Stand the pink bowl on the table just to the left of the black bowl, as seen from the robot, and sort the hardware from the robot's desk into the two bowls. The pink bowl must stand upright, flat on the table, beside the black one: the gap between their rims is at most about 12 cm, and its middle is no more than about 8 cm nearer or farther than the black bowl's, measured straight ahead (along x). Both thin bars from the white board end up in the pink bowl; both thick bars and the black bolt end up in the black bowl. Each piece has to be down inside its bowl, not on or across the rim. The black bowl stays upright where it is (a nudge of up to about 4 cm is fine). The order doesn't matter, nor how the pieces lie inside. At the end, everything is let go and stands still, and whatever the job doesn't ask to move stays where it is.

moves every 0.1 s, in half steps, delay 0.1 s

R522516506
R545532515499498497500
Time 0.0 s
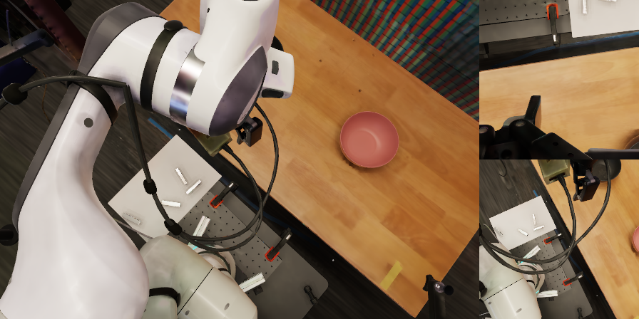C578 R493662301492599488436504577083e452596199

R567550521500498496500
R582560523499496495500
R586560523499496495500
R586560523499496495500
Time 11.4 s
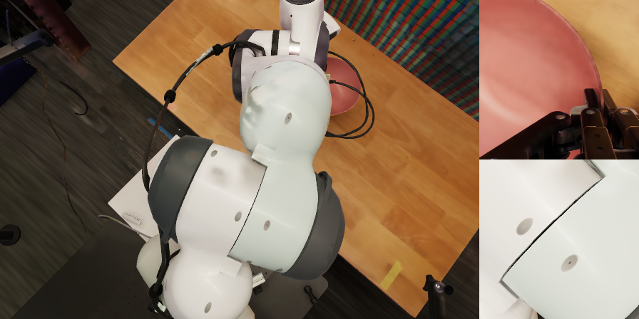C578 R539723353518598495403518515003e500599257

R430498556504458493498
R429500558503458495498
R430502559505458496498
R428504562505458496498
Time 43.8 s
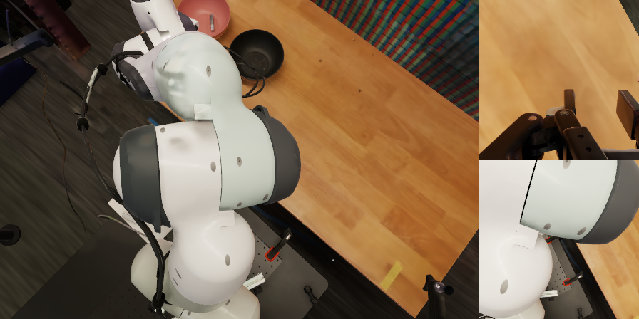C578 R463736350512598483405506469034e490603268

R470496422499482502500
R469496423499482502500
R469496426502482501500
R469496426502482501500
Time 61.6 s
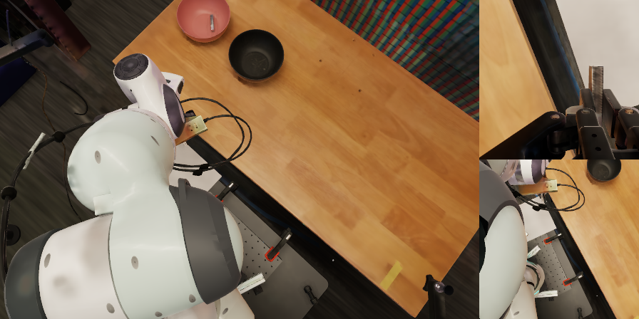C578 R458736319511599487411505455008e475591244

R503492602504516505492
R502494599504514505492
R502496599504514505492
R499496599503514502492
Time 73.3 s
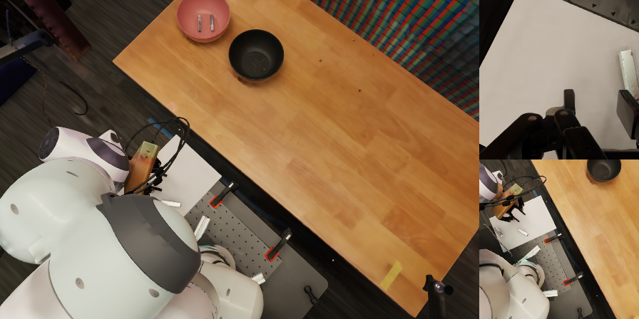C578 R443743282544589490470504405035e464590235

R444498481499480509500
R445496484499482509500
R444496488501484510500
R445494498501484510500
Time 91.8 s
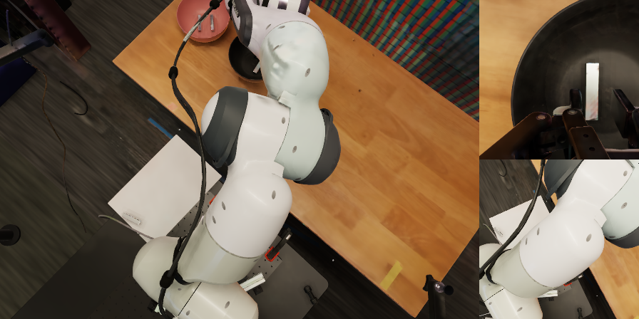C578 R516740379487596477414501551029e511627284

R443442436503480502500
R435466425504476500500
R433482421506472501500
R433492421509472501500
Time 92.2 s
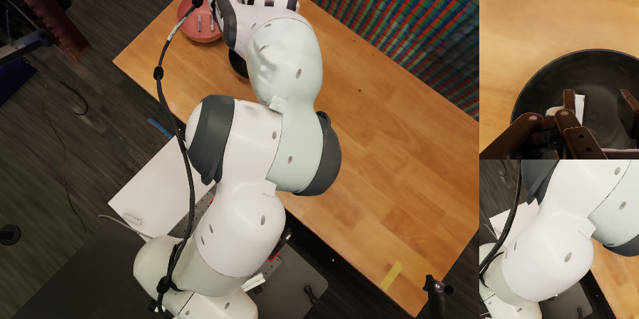C578 R506731369492596475409503541034e506615277

R435498422509470501500
R436498423510470499500
R437496426512470500500
R438494428510468499500
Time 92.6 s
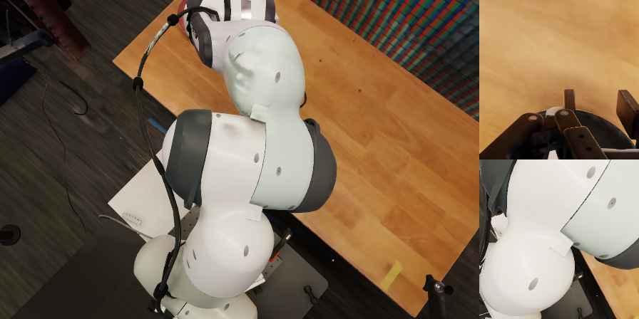C578 R497732359496597475404503529034e502608270

R438494431510468499500
R439492434510468499500
R438492436510468499500
R437492437510468499500
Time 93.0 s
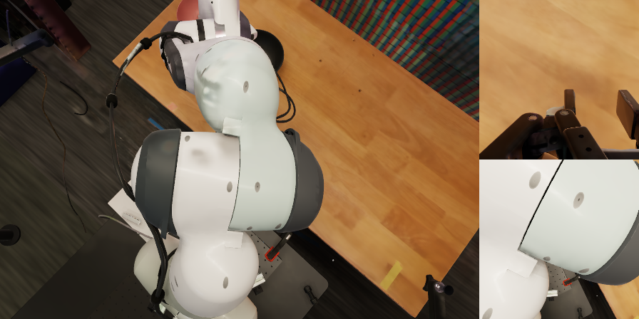C578 R486732345502597476401505511034e494600262

R438490440509470501500
R435490441509470501500
R434488443509470501500
R433488444509468501500
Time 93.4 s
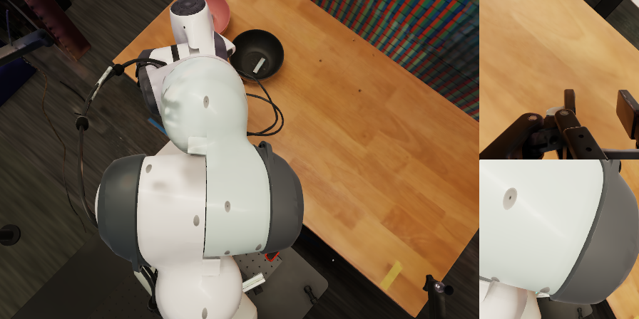C578 R478733335507597477400506497034e488596256

R432488446509468501500
R429488447509468501500
R427486450508468502500
R427486450508468502500
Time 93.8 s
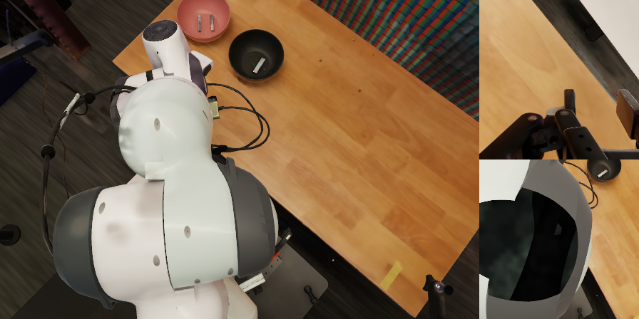C578 R469734323511597478402507482034e480592249

R426486452508468502500
R425488454508468502500
R422488454508466502500
R421488456507466504500
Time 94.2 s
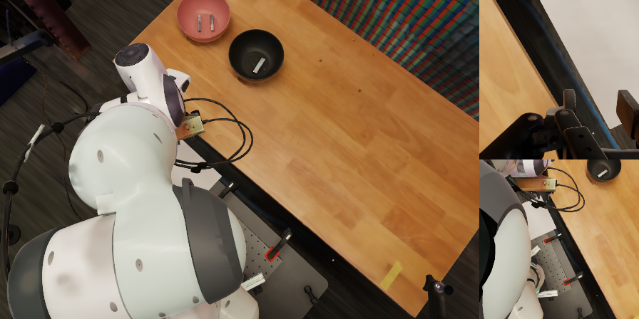C578 R458735310516596479407508465034e471590240

R420488455507466504500
R419488457507466504500
R417490456506466506500
R416490457506466506500
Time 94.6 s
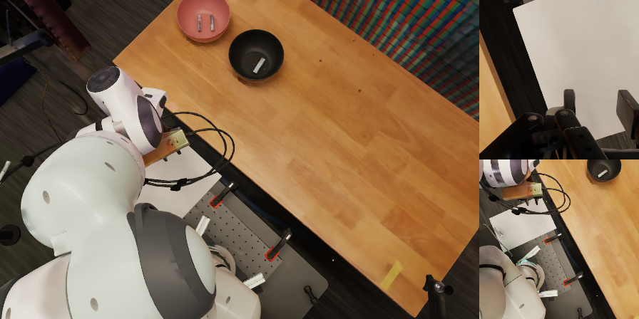C578 R450735300520596479412508452034e466589233

R414490456505468508500
R412492457505468508500
R408492455504466509500
R406492454502466508500
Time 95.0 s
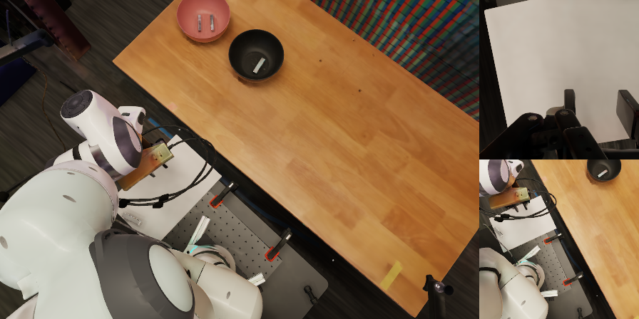C578 R440736289524595481422507438034e461589225

R406492451502466508500
R404492450499466509500
R401492447499466509500
R401492444498466508500
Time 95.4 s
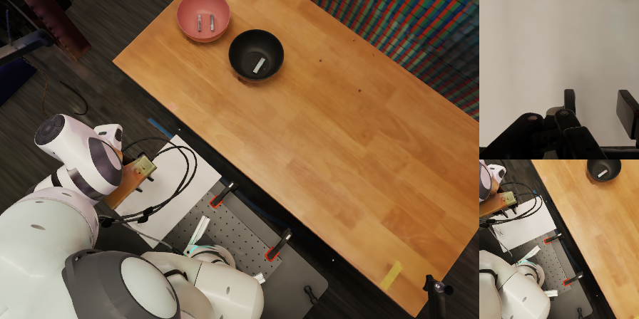C578 R432737280526595484431507428034e460590221

R401492444497468510500
R418490461497476510500
R421490465495480509500
R423490469495480509500
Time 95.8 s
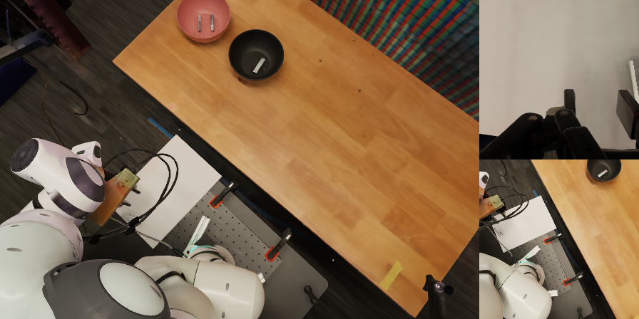C578 R424738271529595487442506419034e459590218

R422488468492482509500
R419488468492482509500
R421486472492484509500
R424486476492488509500
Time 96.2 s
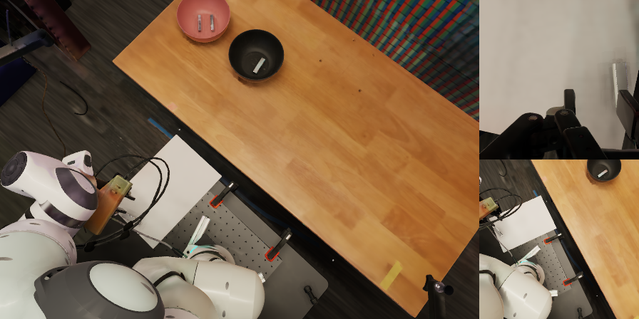C578 R421739267530595488448506415034e459590217

R432484485494490510500
R435484487494492510500
R435484487495492509500
R432484485493492508500
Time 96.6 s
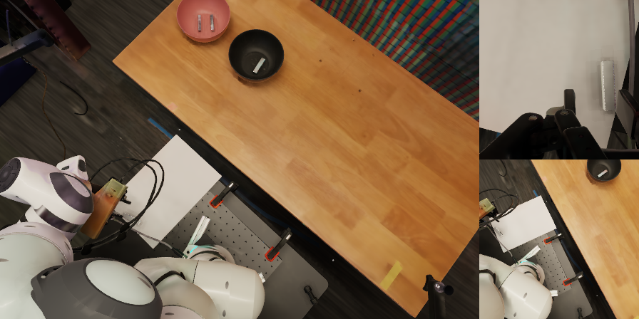C578 R419739264531594488451505413034e459590218

R430484484493490508500
R432484485493492508500
R438484491495494509500
R442482496495496509500
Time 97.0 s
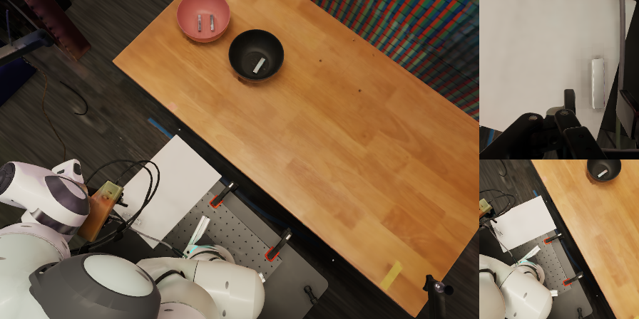C578 R416740262531594488454503411034e459590219

R445482498498498508500
R445482498498498508500
R447482499498498508500
R447482499498498508500
R453484498496498507500
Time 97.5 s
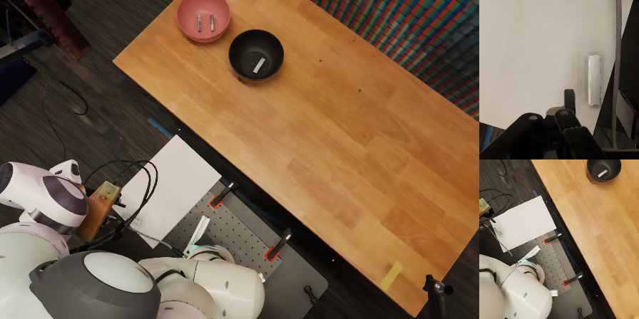C578 R414739262530595488455503411034e459590219

R467488497
R483494497
R496500500
hold
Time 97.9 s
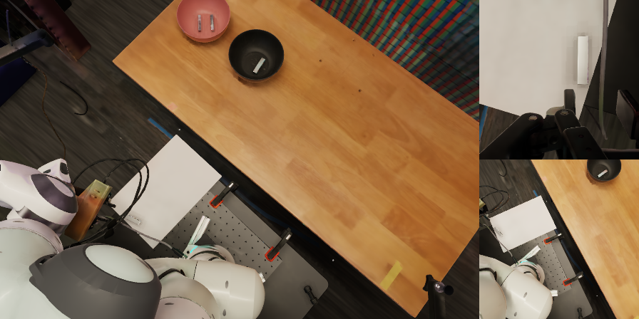C578 R409737262527595487456500410034e459590221

R504502500
R503500502
R503500502
R503500502
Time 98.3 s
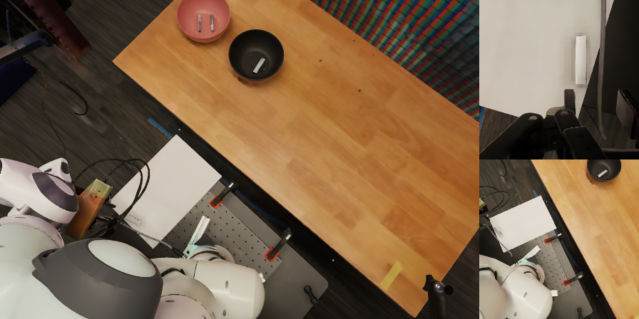C578 R409737261527595486455499411034e459590222

R503500502
R503500502
R503500502
R503500502
R514528499499500502488
R523556497494500503488
R528576496492502505491
R520588486488504509500
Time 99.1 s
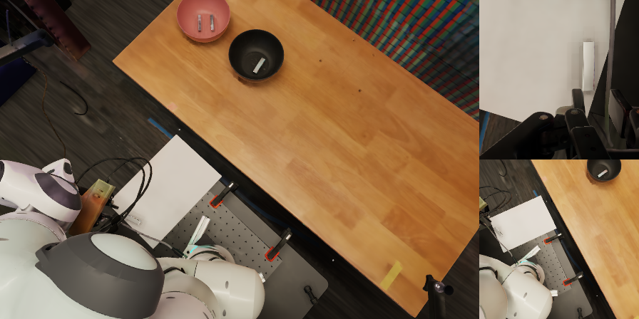C578 R412740263530595488457502410022e460590226

R505586475483506513500
R497576470483506513500
R488558472486504512500
R486548473489504510500
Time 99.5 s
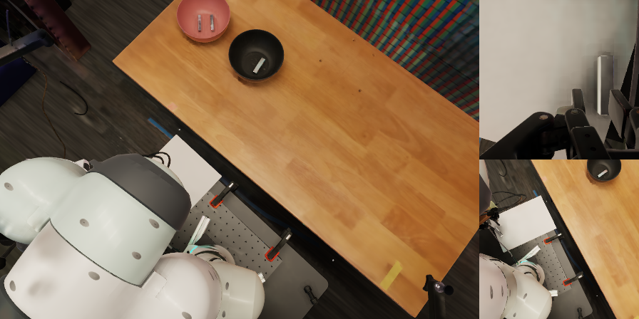C578 R417750263529594484456498410022e463593246

R485538477495502509500
R484532484498500508500
R485526486498500508500
R486524489499502506500
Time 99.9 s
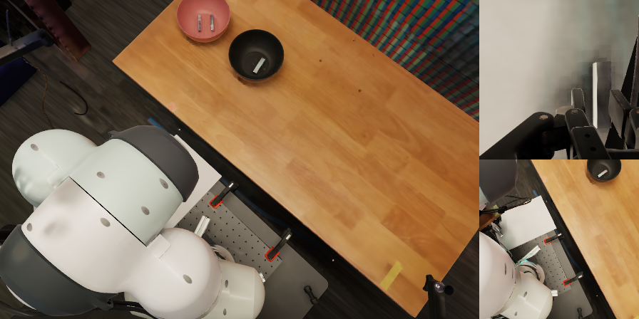C578 R418756260528594481456495411022e463596256

R486524489499502506500
R486522489500502507500
R486522489499502509500
R486526489498502508500
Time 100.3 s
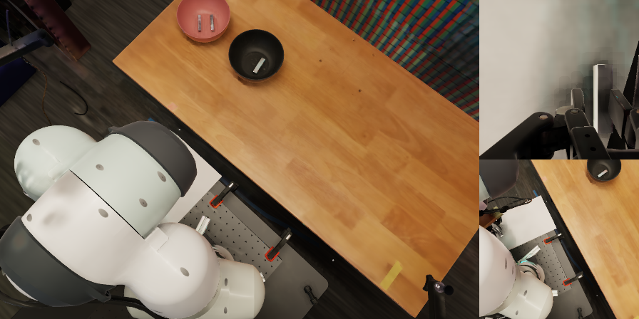C578 R418757260529594482456496410022e463597257

R486526489497502510500
R486524489495502509500
R486524489495504509500
R486524489494504510500
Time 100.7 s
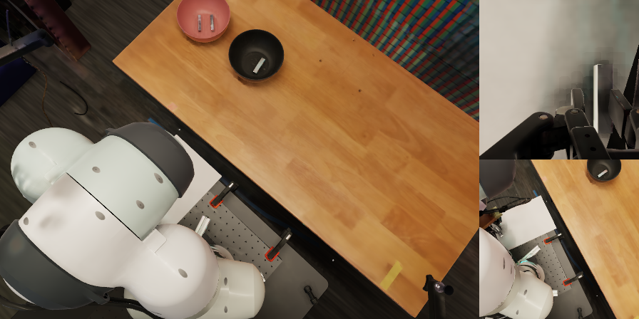C578 R418757260529594483456498410022e462597256

R487524487494504510500
R487524487494504510500
R487524487494504510500
R487524487494504510500
R487524487494504510500
R487524487494504510500
R487524487494504510500
R487524487494504510500
R487524487494504510500
R494516494494504510500
R500506500494504510500
R499498502494504510500
R497492501494504510500
R495494497495502509500
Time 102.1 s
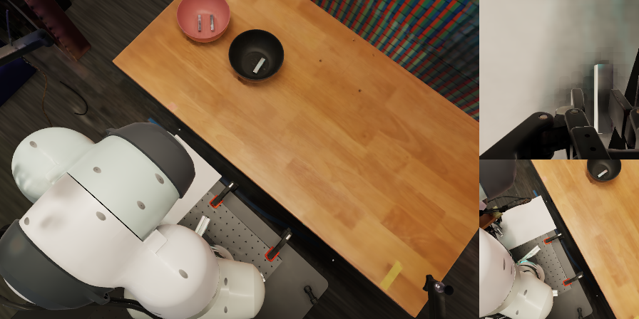C578 R418757261529594483456497410022e462597256

R490494494498500508500
R486496489498500508500
R479496488498500508500
R479498488499500506500
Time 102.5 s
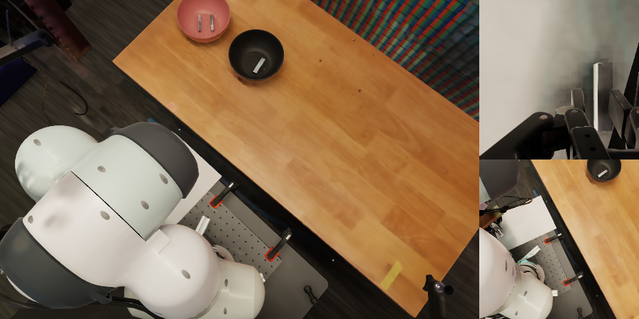C578 R418756261528594481455495411022e463597257

R480498491499500506500
R482498492499500506500
R482498492499500506500
R482498492499500506500
R482498492499500506500
R482498492499500506500
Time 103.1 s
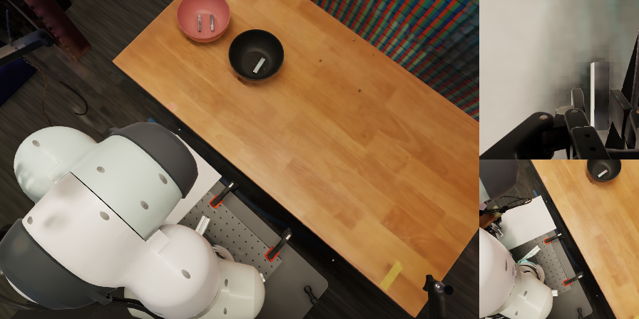C578 R417756260527594481455495411022e463597256

R485498494499502506500
R490500497
hold
hold
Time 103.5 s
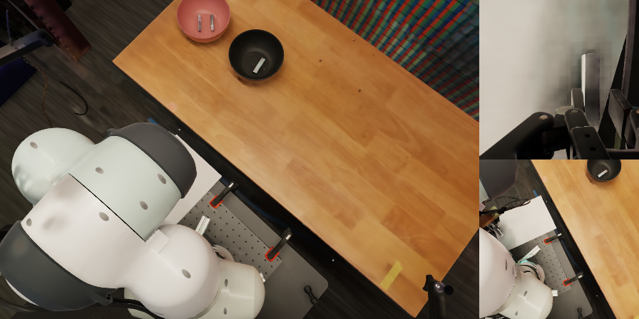C578 R415756259525595481455494411022e463597256

hold
R504500500
R504500500
R504500500
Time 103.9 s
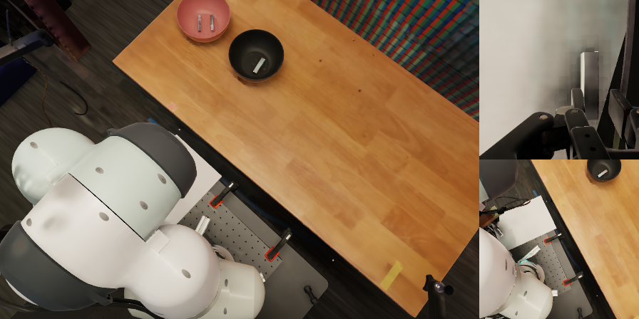C578 R415756259525595481455494411022e463597256

R504500500
hold
hold
hold
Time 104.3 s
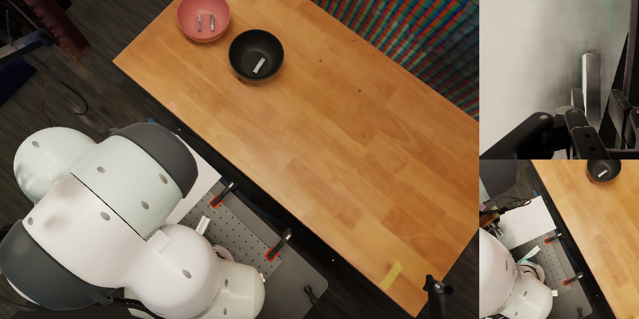C578 R415756259525595480455493411022e463597256

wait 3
R500502500
R500504500
R500508500
R503510499
R503512499
R503514499
R500516500
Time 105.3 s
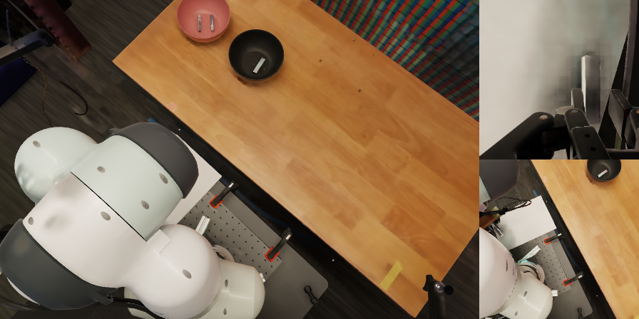C578 R416756259524595480454493411022e463597256

R498518499
R498520496
R496520495
R496518495
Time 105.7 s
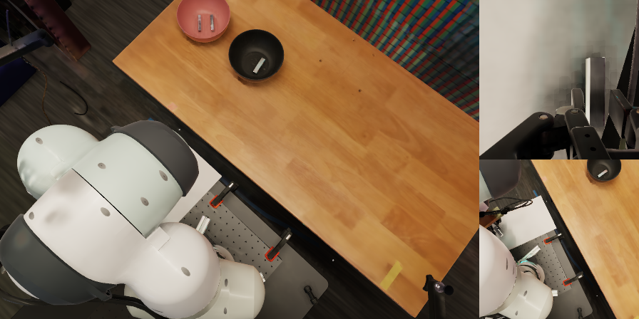C578 R416758259524595480455493411022e463597257

R496516495
R495514497
R494512499
R494510499
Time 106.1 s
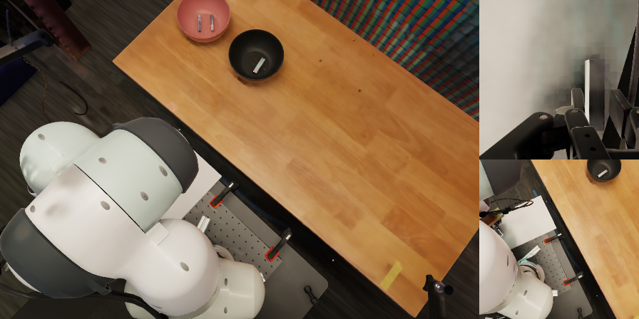C578 R417759259524595480455493411022e463598259

R494510499
R494508499
R493506500
R494502503
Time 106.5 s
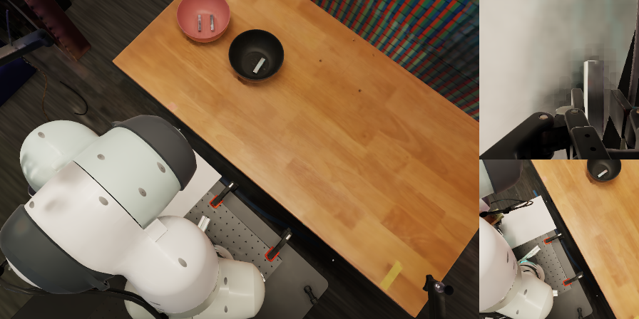C578 R416760258525595481455494411022e462599260

R495500504
hold
hold
hold
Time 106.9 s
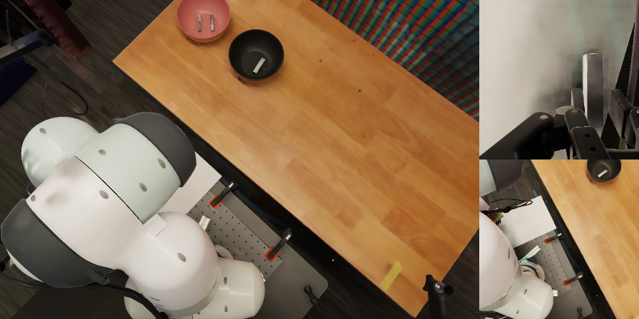C578 R415760259524595480455493411022e462599261

R504500500
R504500500
R504498500
R503498499
R503498499
R503498499
R503498499
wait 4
R500498500500500500478
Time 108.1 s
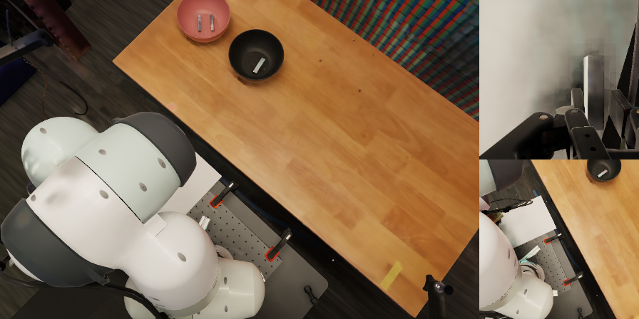C578 R416760259525595480455493411022e462599261

R500498500500500500478
R500498500500500500482
R500498500500500500488
R500500500500500500488
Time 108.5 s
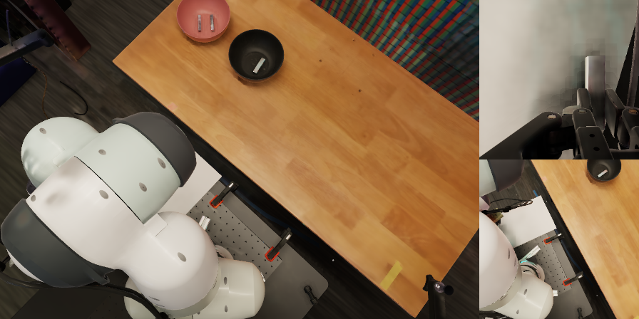C578 R416760259525595480455493411013e462599260

R502500501500500500488
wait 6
R502492504
R500484507
R502468513
R502454520
R502440532
R502432540
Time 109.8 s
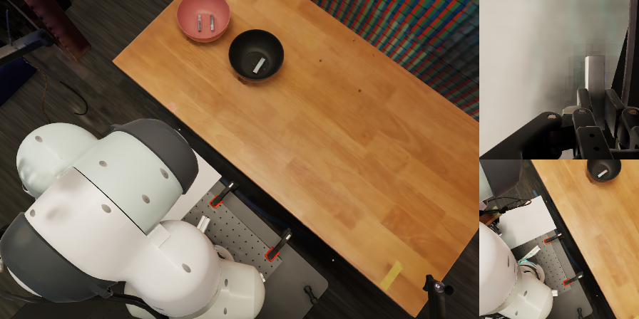C578 R415756260524595479454492412013e463597256

R498424550
R494420557504496500490
R498440547505494499490
R500462535505494499490
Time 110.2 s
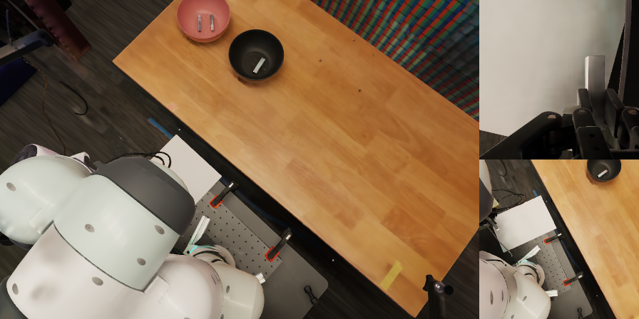C578 R414744266524595478453492412013e463592242

R504482521504496498490
R501494510
R499498506
R497498505e502500501
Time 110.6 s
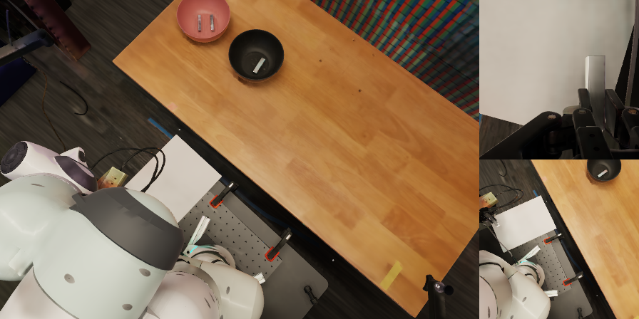C578 R414742268526595481454495411013e462590236

R497498505
R494498503
R494498499
R493500496
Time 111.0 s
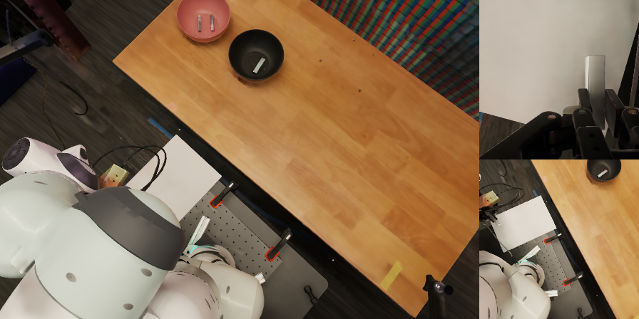C578 R415742269525595481455494411013e462590236

R494500494
R498500496
hold
hold
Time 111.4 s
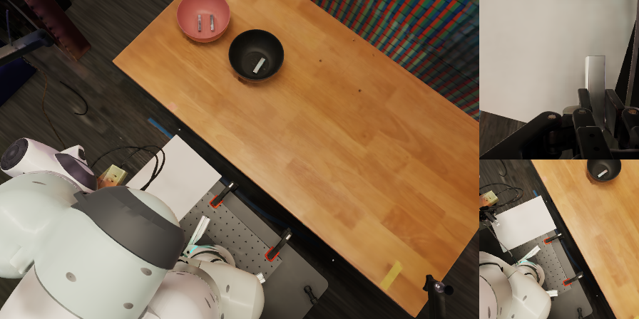C578 R414742268525595481455494411013e462590236

hold
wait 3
R513498517502506501490
R526494534504512500490
R545490557507520500490
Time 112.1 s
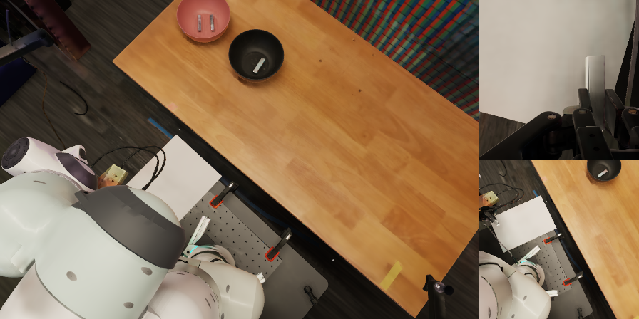C578 R415742269524595479453493412013e462590236

R561484573510526499490
R571482581511528497490
R575482581511530497490
R576482580510530494490
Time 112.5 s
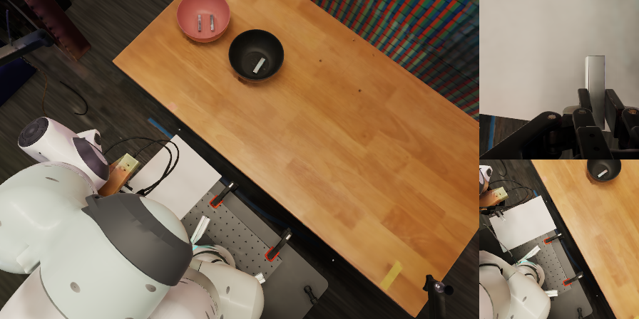C578 R421740278521595479442494419013e463590235

R575482577509530496490
R574482579509530496490
R573480580509530496490
R572480579509530493490
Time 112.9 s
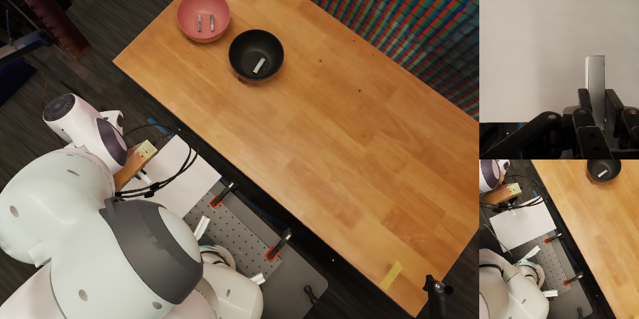C578 R430738290517596479430497429013e464590234

R573480580509530493490
R573482580507530492490
R572484579507532492490
R570488578507532492490
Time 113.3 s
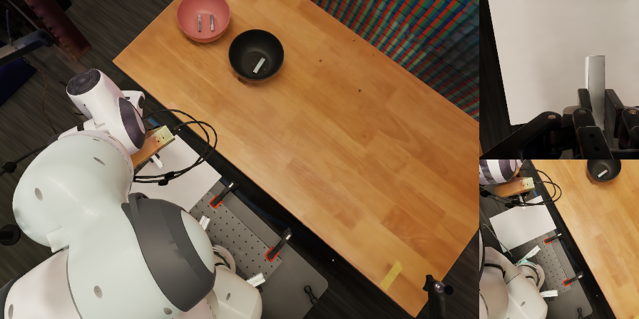C578 R441734303515597479419500441013e467590237

R568490577506532494490
R566492576505534496490
R565494578502534497490
R564494580502534497490
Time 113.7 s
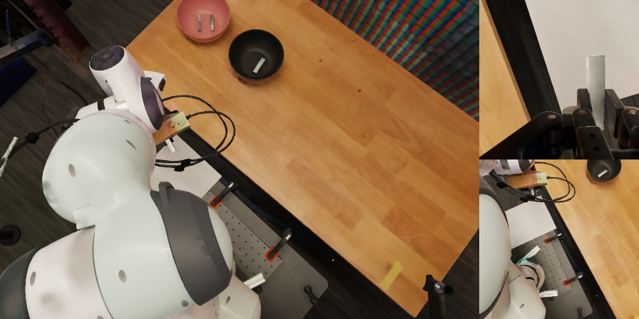C578 R450732313513597480412502453013e471590241

R564496580502534497490
R563498581502534497490
R564500580502534497490
R563500581501534498490
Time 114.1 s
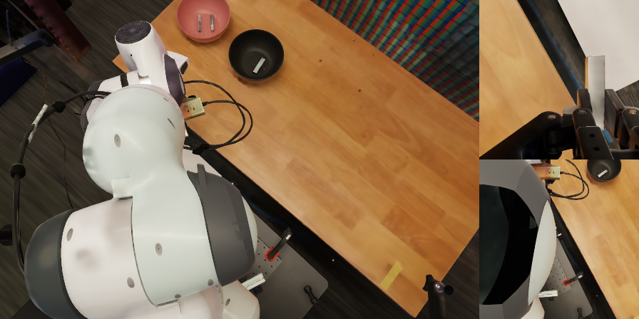C578 R459730324510597479405503468013e477591247

R563502581501534498490
R565504583501534498490
R565504583501534498490
R565506583500536500490
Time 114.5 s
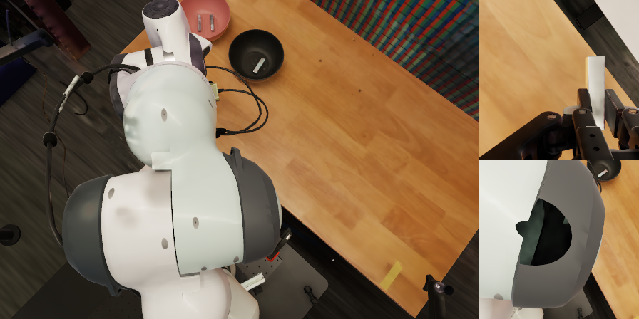C578 R470729337505598479401502486013e484595255

R564506584500536500490
R564508584498534499490
R564508584498534499490
R566508585498534499490
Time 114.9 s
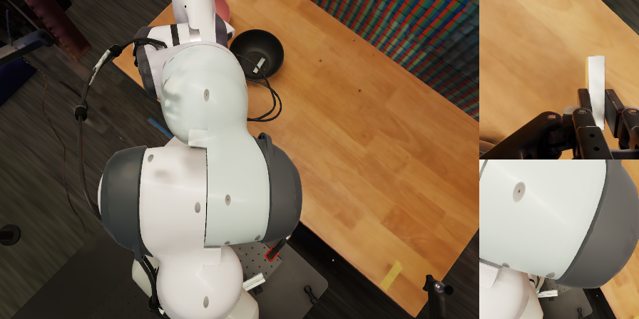C578 R479728348500598478400501503013e490599262

R566510585498536499490
R568510586497536498490
R568510586497536498490
R567510588496534500490
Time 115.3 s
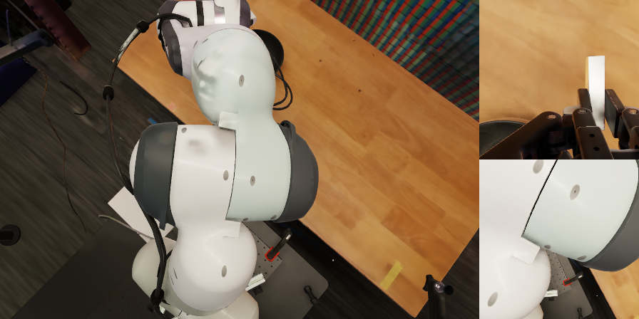C578 R488728359495597478402500520013e496605269

R567512588496534500490
R564514589496536500490
R563514590494536499490
R559526588494534499490
